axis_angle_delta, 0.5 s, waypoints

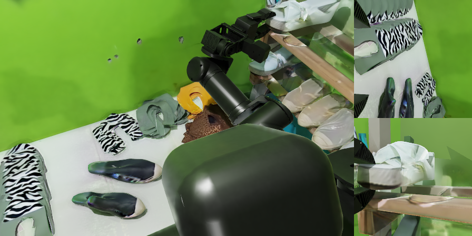R 596 -486 354, 26 -97 -2, -1 1 -100, 35. L 264 428 225, 74 -34 -58, -41 -91 2, 94. Camera -21 105 805, 59 -25 -77, -39 -92 0

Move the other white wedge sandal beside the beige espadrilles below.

right position: 0.0 0.4 2.1; rotation: -0.87 -0.44 0.21 1.0; gripper: 0.0
